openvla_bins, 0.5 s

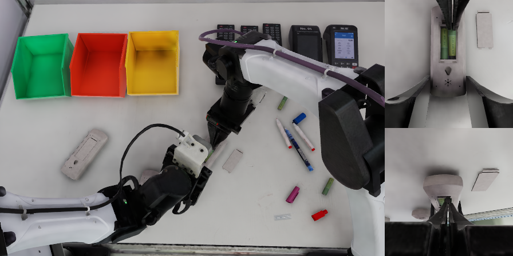R 55 33 712, -12 62 77, 80 52 -29, 2. L 2 101 706, 51 -38 77, 81 53 -27, 49. Camera 703, -4 -42 -91

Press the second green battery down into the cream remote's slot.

127 129 127 127 128 128 5 128 128 128 128 128 128 87
